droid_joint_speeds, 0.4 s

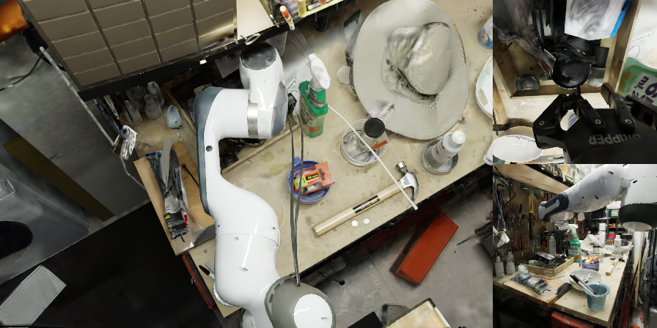R joints -147 -71 103 -71 60 95 143, 711 -133 67, -8 -9 -99, 5 -99 9, 46. Camera 328 157 1273, 26 -15 -95, -49 -87 0

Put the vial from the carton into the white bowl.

[0.00, -0.04, -0.06, 0.02, 0.06, -0.03, -0.02, 0.48]
